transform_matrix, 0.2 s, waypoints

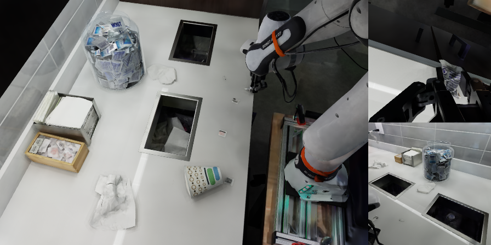R 225 -310 13, 0 0 -100, -39 92 0, 26. Camera 320 493 905, 13 -53 -84, -97 -24 0
matrix: -0.922 -0.388 0.004 0.225 -0.388 0.922 0.000 -0.310 -0.004 -0.002 -1.000 0.013; gripper: 0.026

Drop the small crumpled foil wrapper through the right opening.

matrix: -0.931 -0.365 -0.004 0.257 -0.365 0.931 -0.002 -0.322 0.005 0.000 -1.000 0.043; gripper: 0.014
